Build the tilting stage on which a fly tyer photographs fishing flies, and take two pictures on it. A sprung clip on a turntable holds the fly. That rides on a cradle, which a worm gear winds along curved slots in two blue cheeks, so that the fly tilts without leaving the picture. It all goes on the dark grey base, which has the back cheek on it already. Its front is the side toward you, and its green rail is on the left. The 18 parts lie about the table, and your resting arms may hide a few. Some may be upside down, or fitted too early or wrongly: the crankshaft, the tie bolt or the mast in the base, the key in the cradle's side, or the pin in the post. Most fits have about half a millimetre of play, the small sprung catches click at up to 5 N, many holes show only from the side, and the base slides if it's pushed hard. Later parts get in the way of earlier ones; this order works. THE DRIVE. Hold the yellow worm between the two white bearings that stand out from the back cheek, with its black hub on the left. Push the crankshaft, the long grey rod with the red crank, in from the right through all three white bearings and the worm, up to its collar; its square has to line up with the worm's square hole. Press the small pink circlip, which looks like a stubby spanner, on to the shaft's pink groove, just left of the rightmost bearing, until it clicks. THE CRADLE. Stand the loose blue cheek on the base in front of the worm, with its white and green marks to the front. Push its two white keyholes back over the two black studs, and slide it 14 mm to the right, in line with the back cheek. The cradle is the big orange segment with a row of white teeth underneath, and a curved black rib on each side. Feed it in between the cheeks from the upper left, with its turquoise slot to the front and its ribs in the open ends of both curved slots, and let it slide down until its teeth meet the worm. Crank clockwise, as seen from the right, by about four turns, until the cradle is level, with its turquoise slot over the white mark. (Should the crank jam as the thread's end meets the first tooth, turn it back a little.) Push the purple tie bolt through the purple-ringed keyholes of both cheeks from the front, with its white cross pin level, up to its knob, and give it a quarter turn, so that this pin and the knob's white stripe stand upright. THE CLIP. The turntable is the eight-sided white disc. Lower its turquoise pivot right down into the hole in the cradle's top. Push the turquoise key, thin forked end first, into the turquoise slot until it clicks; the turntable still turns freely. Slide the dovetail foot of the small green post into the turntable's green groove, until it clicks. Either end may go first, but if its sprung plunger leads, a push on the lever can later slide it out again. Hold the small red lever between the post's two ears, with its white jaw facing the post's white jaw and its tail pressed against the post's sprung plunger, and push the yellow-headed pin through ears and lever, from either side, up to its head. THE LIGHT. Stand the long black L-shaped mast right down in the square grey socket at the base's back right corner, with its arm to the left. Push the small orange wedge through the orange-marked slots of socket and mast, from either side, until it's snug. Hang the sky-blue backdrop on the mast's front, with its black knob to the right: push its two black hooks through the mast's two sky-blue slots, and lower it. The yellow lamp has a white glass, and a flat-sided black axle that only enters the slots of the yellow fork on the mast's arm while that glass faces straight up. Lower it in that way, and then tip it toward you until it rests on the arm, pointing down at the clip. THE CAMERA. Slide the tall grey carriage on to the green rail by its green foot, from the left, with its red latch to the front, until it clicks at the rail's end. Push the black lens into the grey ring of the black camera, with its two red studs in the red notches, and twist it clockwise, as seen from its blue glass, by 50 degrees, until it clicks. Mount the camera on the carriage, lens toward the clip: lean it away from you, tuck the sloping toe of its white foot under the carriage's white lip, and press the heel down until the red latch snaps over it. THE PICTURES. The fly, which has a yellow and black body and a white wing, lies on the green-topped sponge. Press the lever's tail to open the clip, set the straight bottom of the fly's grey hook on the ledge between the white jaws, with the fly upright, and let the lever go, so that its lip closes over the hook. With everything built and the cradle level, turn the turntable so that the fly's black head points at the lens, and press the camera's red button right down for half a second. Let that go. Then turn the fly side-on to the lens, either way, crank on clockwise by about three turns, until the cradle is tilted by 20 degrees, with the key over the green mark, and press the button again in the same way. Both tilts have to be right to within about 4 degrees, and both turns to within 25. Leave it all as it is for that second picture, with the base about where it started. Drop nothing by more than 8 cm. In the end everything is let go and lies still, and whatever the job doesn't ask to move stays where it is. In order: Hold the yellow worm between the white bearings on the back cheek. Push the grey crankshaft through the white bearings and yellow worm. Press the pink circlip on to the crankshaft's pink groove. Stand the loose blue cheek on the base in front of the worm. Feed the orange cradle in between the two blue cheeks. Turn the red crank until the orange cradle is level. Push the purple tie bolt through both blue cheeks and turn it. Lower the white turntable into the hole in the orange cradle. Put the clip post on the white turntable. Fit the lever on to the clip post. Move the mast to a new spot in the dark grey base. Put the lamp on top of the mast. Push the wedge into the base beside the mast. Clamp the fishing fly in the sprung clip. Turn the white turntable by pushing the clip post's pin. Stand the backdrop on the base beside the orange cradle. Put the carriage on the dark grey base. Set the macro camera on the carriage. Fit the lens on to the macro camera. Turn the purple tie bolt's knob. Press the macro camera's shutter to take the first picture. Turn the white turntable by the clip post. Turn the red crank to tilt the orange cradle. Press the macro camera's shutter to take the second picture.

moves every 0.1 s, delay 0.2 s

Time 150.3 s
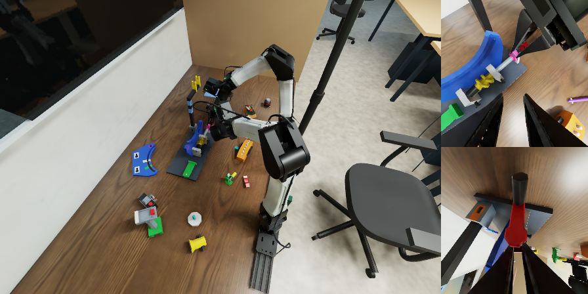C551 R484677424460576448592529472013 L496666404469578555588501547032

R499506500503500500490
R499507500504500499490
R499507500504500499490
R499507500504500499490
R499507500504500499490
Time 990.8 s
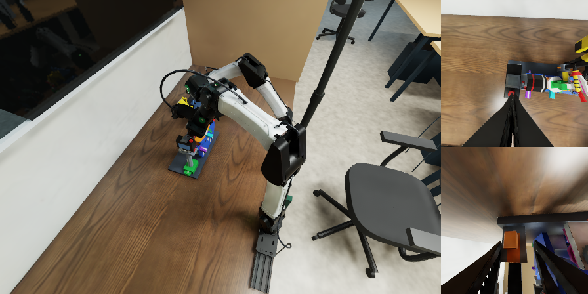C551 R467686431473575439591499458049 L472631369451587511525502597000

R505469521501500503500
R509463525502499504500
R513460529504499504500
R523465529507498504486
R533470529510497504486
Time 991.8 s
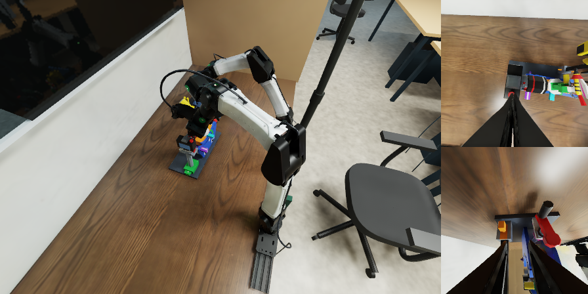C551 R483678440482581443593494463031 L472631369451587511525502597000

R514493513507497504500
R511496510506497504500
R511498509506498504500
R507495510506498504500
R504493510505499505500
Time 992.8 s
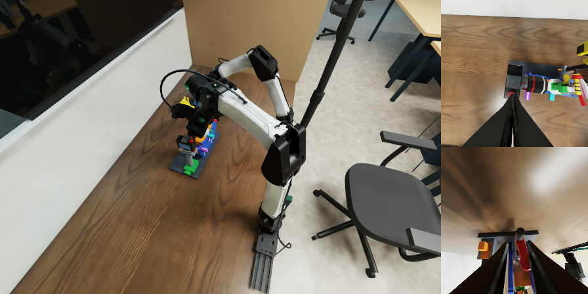C551 R492685442489584447594492468031 L472631369451587511525502597000

R499490506503500504500
R498487507503500505500
R496487507503500505500
R496487507504500505500
R496487507504500505500
R497488506503500505500
R498492504502500504500
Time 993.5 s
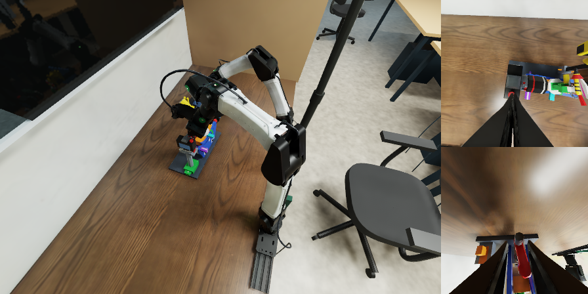C551 R492685443488585449594494468031 L472631369451587511525502597000

R499497502
hold
R502502501
hold
hold
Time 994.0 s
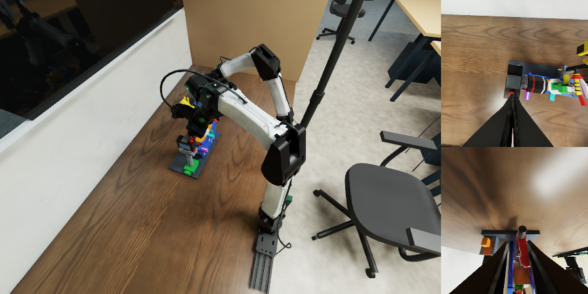C551 R491683443486585450595498468031 L472631369451587511525502597000

hold
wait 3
R501504497500502500500
R503509494500503500500
R504511492499504499500
R502510491498504498500
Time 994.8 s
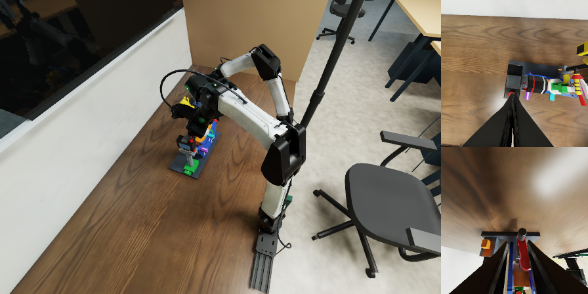C551 R492685443484586451595499468031 L472631369451587511525502597000

R500508491498503498500
R499507491
R498507490
R498505490
R498506489
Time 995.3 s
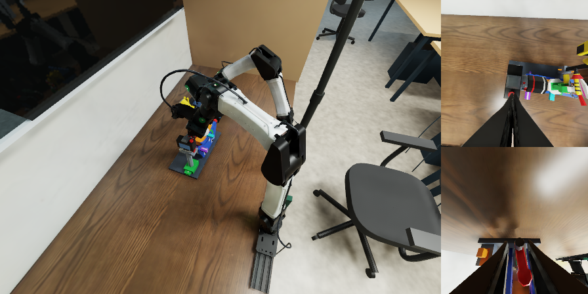C551 R493689443482586452593499464031 L472631369451587511525502597000

R497508488
R498507488
R499506489
R500505490498500498500
R499505490
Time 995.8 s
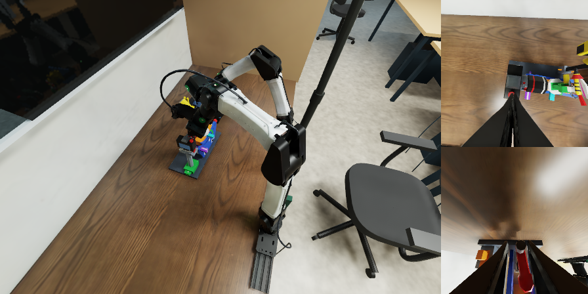C551 R492689442481586452593500464031 L472631369451587511525502597000

R500504490
R499503491498500498495
R499503493498500498495
R500503496498500498495
R500503497499500499495
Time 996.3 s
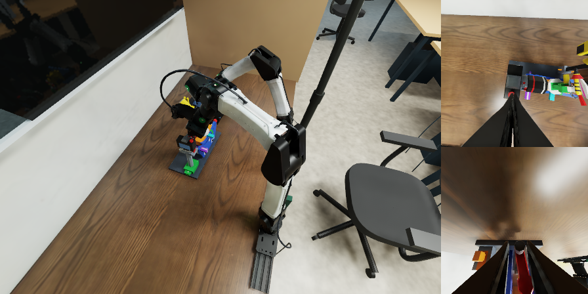C551 R492690441482586452593499464026 L472631369451587511525502597000

R499503498
R500503498
R500503499
R501503499
R500502500
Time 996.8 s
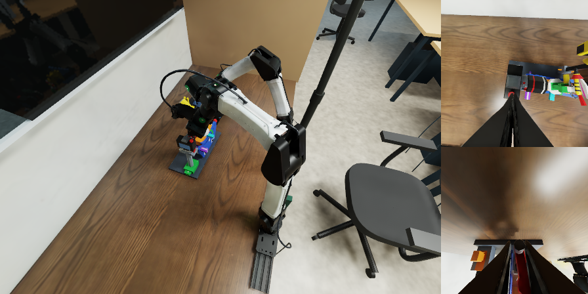C551 R492690440482586451593499464022 L472631369451587511525502597000

R500501500500500500495
R500501500500500500495
R500500500500500500495
R500500500500500500495
R500500500500500500495
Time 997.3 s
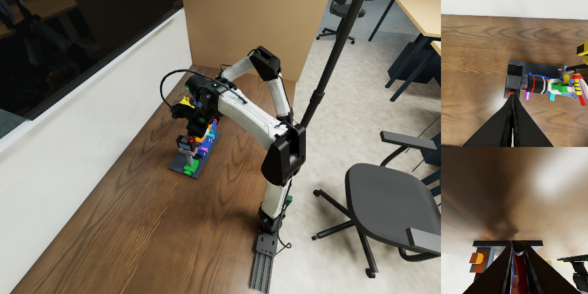C551 R492691440483585451593498464016 L472631369451587511525502597000

R500500500500500500495
R500500500500500500495
R500500500500500500509
hold
hold
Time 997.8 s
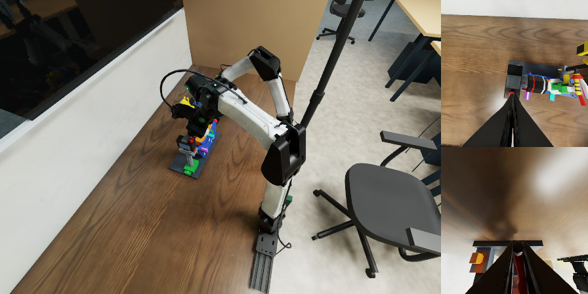C551 R492691440483585451593498464015 L472631369451587511525502597000

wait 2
R503501499
R506501497
R511500496
R517498494
R519493493
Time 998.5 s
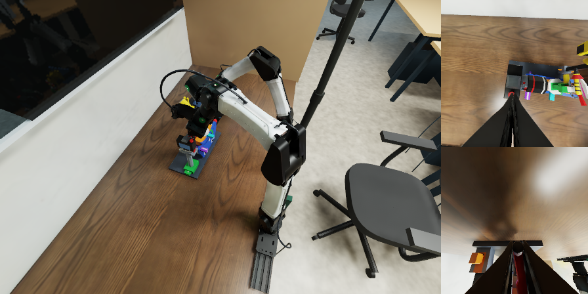C551 R492691439482585451593499464015 L472631369451587511525502597000

R519489494
R514483495
R512479496
R506475498
R501472500
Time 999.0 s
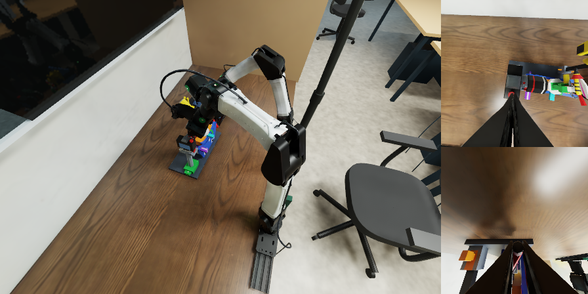C551 R497689438484585451593497464015 L472631369451587511525502597000

R494471503
R488471505501500503500
R481473507502499505500
R476477509502499506500
R473486509502499506500
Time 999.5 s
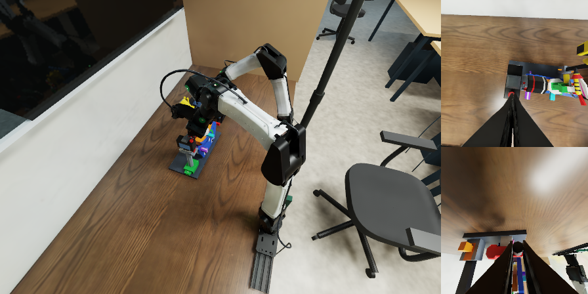C551 R498683437488585449593492464015 L472631369451587511525502597000

R472494510502500505500
R473503509502500505500
R478511508
R487515504
R492517502
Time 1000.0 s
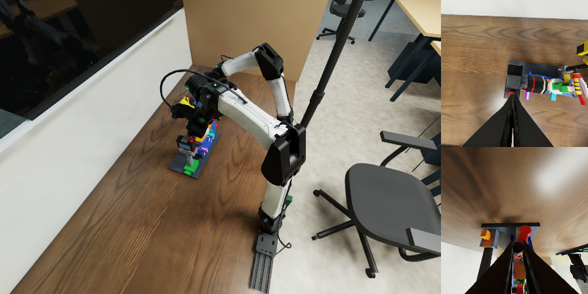C551 R489680441482585451593499464015 L472631369451587511525502597000

R497518500
R501518499
R506517497
R510517496
R514514495
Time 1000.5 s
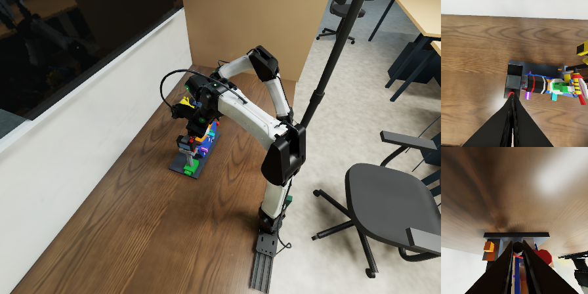C551 R488687441482585451593499464015 L472631369451587511525502597000

R515509494
R515503495
R520502493
R521496493
R521491493
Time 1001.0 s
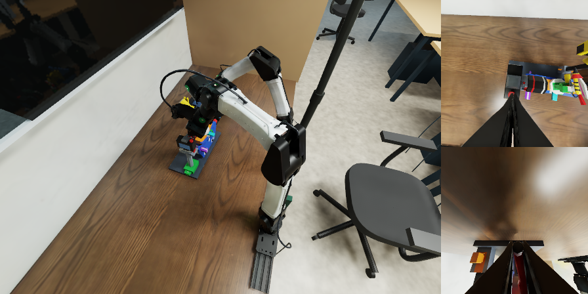C551 R492691439482585451593499464015 L472631369451587511525502597000

R518486494
R515481495
R510476497
R505473499
R498472502
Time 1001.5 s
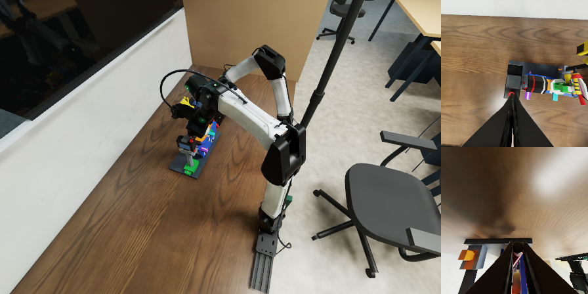C551 R498688437484586451593497464015 L472631369451587511525502597000

R492471504
R490475504501499504500
R490480504501500505500
R491484504502500506500
R491485504502500506500
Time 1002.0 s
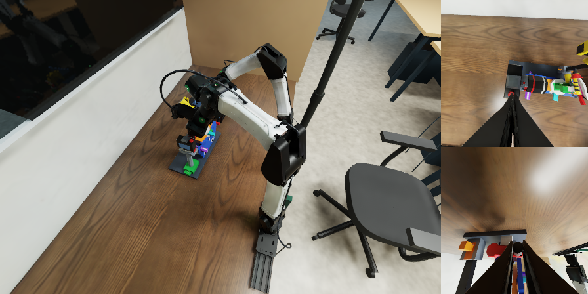C551 R499684437487585450593493464015 L472631369451587511525502597000

R492485504501500506500
R492485503501500505500
R492485503502500505500
R493487503501500505500
R494490503501500505500
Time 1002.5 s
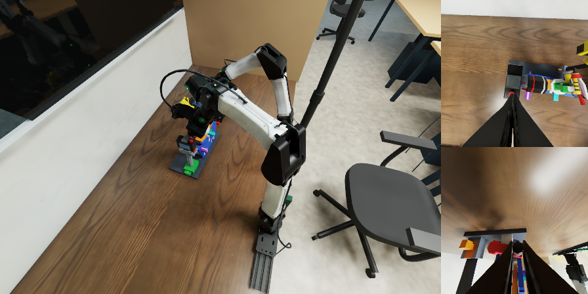C551 R498683437487585450593493464015 L472631369451587511525502597000

R497495501
R501500500
R502502499
R502501499
R502501499
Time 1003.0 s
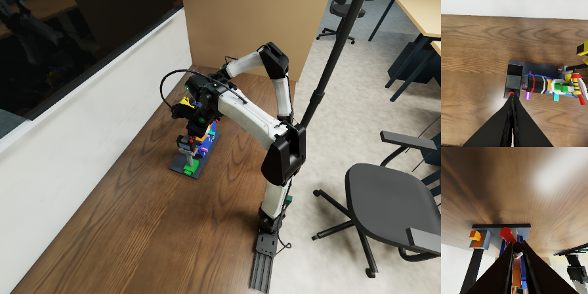C551 R496680438483586451593498464015 L472631369451587511525502597000

R502501499
R502501498
R501501498
R502501498
R502501499
R502501499
R496499500
R490496502
R484497505
R479499508
R479505507
R479509508
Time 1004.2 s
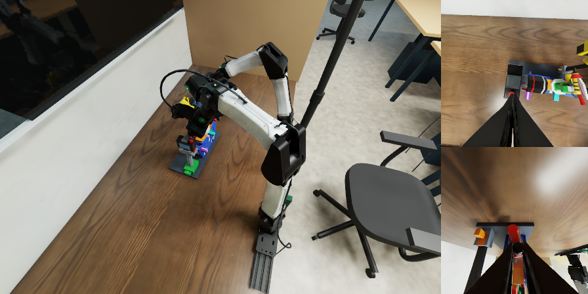C551 R493679439482585451593499464015 L472631369451587511525502597000

R482515507
R485519505
R490524503
R493527502
R500529500500500496500
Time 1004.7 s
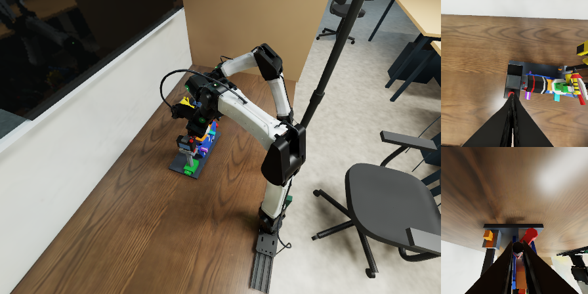C551 R488681441481585451593501464015 L472631369451587511525502597000

R506531498500500496500
R512530495500500495500
R518528493499500494500
R524521492499500493500
R526514491499500493500
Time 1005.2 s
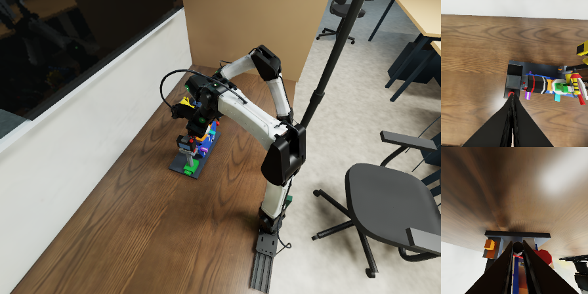C551 R488687441478585452593504464015 L472631369451587511525502597000

R525504491500500495500
R520495493501500497500
R515489495
R512486497
R507482499
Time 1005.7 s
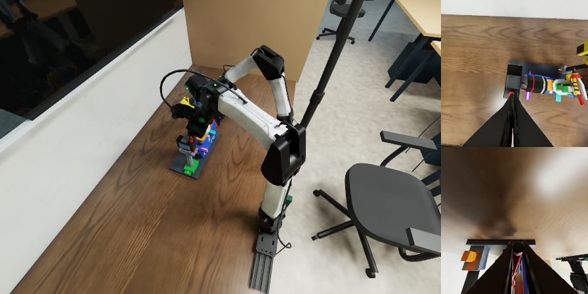C551 R497689438482585450593499464015 L472631369451587511525502597000

R503481500
R496481503
R492481504
R487483506
R483486507
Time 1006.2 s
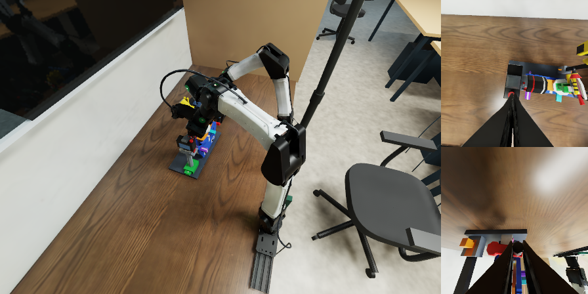C551 R498683437483585450593497464015 L472631369451587511525502597000

R480492508
R481499507
R479503508
R479507508
R483507506
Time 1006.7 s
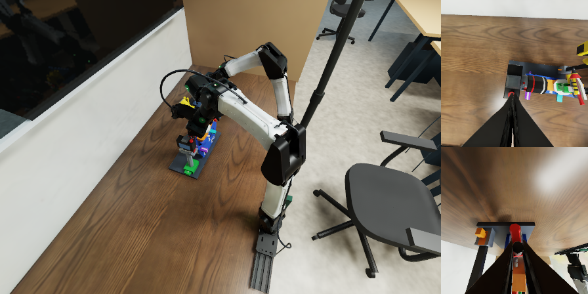C551 R493679439482585450593499464015 L472631369451587511525502597000

R487510505
R488511504
R488513504
R488515504
R490517503
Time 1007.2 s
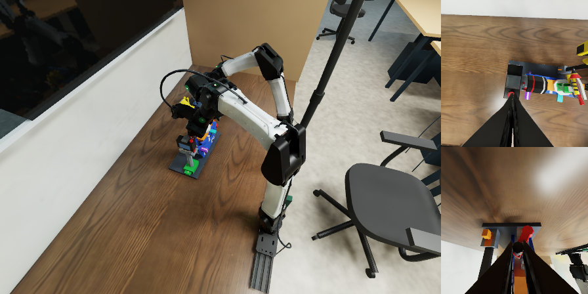C551 R490680440482585450593499464015 L472631369451587511525502597000

R492518503
R494517502
R495516502501500497500
R496515502501500497500
R496514501501500497500
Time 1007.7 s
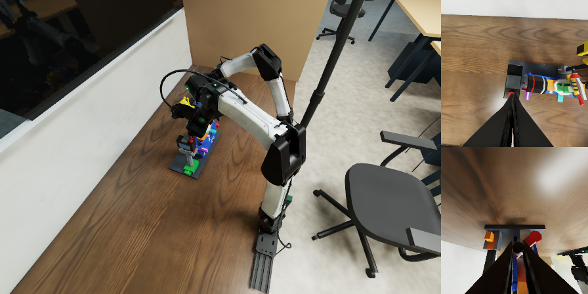C551 R489681441481584450593500464015 L472631369451587511525502597000

R496514501501500497500
R496514502501500497500
R497511501501500497500
R499507501501500497500
R500504500
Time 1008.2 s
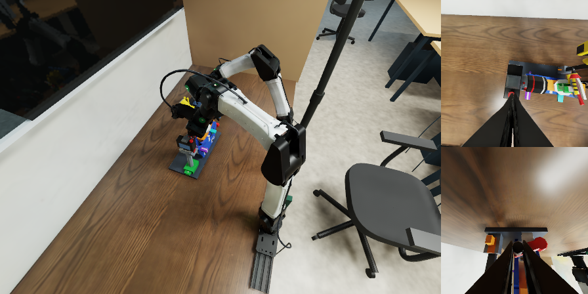C551 R488684441482584449593499464015 L472631369451587511525502597000

R500502500
hold
hold
hold
hold
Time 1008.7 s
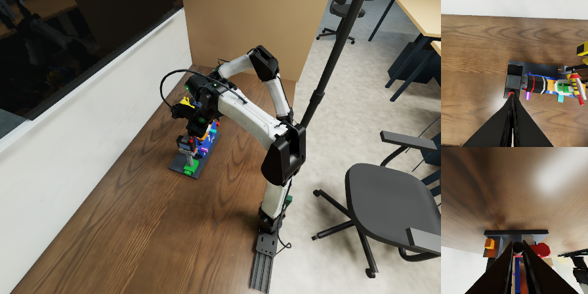C551 R488684441483585450593498464015 L472631369451587511525502597000

hold
hold
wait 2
R500503500
R500506500
R501509499
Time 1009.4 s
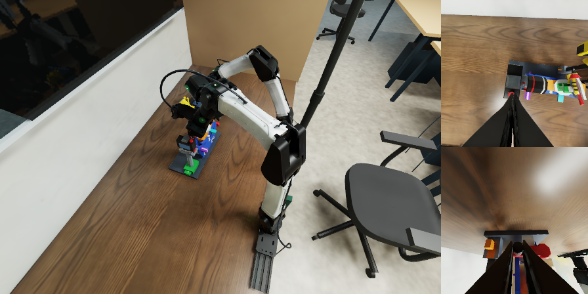C551 R488685441484585450593497464015 L472631369451587511525502597000

R502511499
R503512498
R504513498
R506512498
R508512497
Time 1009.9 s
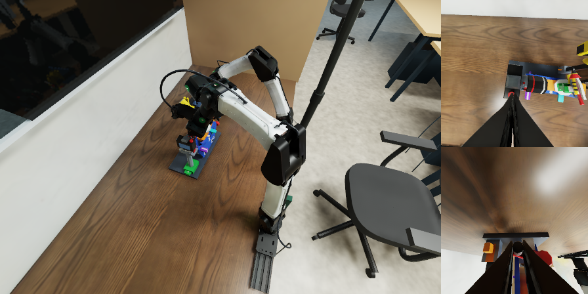C551 R488687441484585450593497464015 L472631369451587511525502597000

R507509497
R505506498
R504504499
R504504499
R504504499
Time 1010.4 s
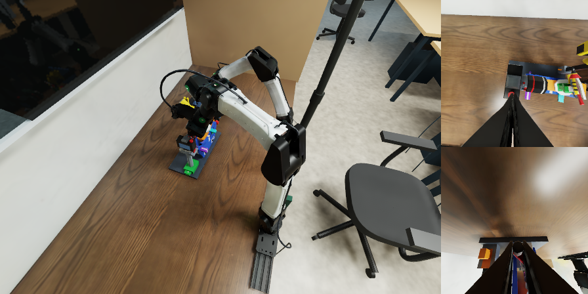C551 R489689441484585450593497464015 L472631369451587511525502597000

R504504499
R504504499
R504504499
R504504499
R504504499
R504504499
R504504499
R504504499
R504504499500500501515 L501504498500503500500
R504504499500500501515 L502508496500506501500
R506499501499501498508 L503510495499509501500
R505492505499501497500 L506505493500510502500
R503485509 L505497495501508502500
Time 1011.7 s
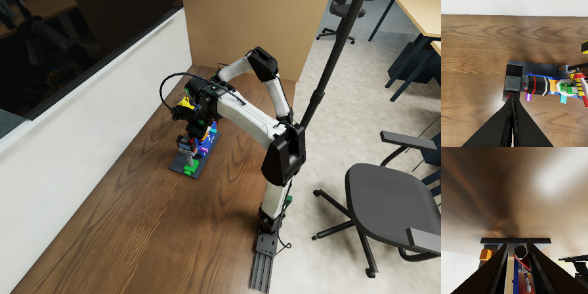C551 R488690441483585451594498465029 L472635369452587511529504596000

R500480514 L505494496501506501500
R501478517 L503494498501503501500
R502477519502500503500 L503495498
R501477520502501504500 L503495498
R501478518502500504500 L503495497
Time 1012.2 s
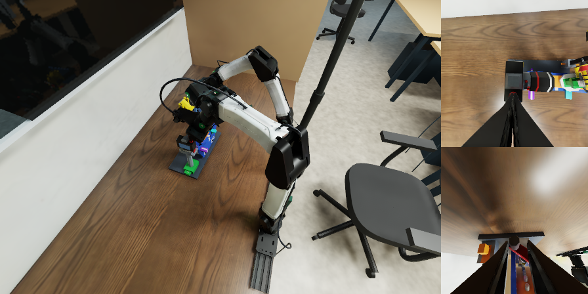C551 R490685441487585449593493465029 L473635368452587513534505594000

R500479515503500504500 L502495498
R500480515503500505500 L501496499
R501480514503500504500
R501478515503500504500
R500477516503500505500
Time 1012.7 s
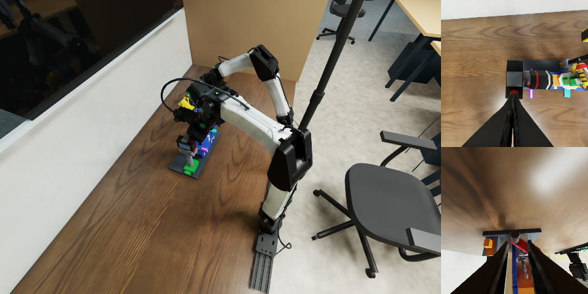C551 R491682443487585449593492465029 L473634368451586515535504594000

R500478516503500505500
R500481514503501505500
R500483512503500505500
R500484511503500504500
R500484511503500504500
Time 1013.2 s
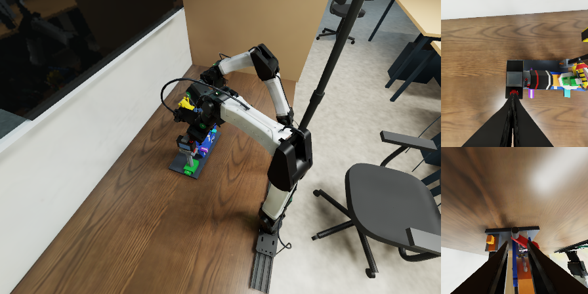C551 R491680445487585449593493465029 L473634368451586515535504594000

R500485511503501504500
R500486511503501504500
R500487509503501504500
R500489506502500503500
R500494503
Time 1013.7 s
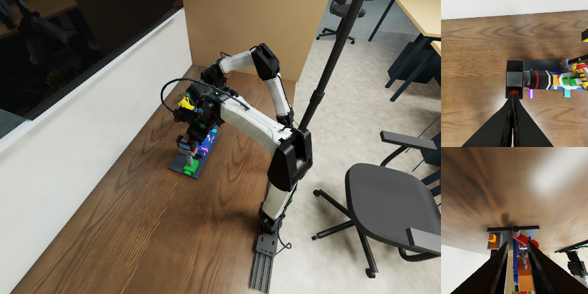C551 R491678447485585450593495464029 L473634368451586515535504594000

hold
hold
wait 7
L501502500
L501503500501501500500
L502503500
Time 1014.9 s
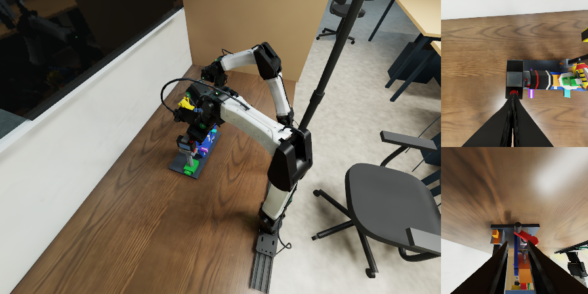C551 R491676448484585451593497464029 L473634368451586515535504594000

L502502501
L501501501
L501502501
L501502501
hold
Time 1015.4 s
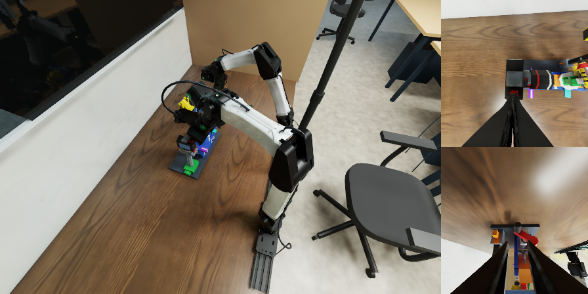C551 R491676448484585451593497464029 L473635368451586515535503594000

hold
L501501501
hold
L501502501
L501502500
L501502500
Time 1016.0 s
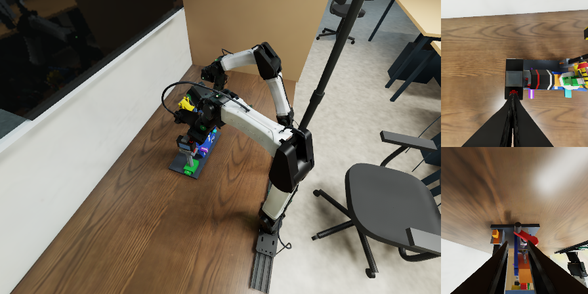C551 R491676448484585451593497464029 L473636368451586516535503594000

L501503500
L500504501
L500504501
L500505500
L500507500
